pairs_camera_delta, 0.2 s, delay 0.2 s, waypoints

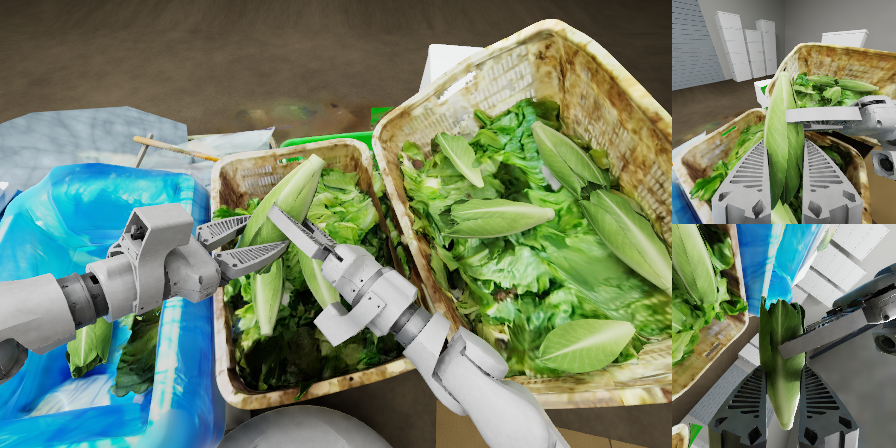R -80 -11 511, -71 -59 38, -39 -12 -91, 61. L -118 17 514, 61 -25 76, 71 59 -38, 63. Camera 1046, 1 -55 -84

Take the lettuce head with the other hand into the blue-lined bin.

R: position x=-1 y=+0 z=+0 rotation rx=+0.0 ry=-0.1 rz=+0.0 grip=-3 | L: position x=+7 y=-5 z=+6 rotation rx=+0.1 ry=-0.1 rz=-1.1 grip=-9
